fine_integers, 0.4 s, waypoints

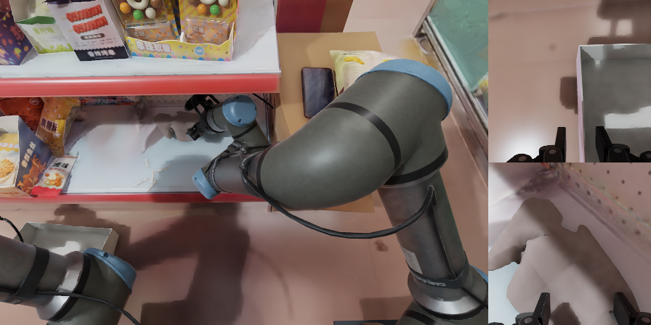R 656 133 203, 47 50 -73, 77 -63 7, 60. L 295 704 65, 21 -2 -98, -10 -100 0, 30. Camera 68 -21 945, 51 0 -86, -2 -100 -1
65567,13299,20325,-24283,-11947,-10009,5982,29464,70360,6511,31089,-1501,3270,3042

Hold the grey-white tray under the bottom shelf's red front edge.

65431,13560,20082,-24304,-11957,-9971,5921,29466,70362,6514,31095,-1496,3269,410
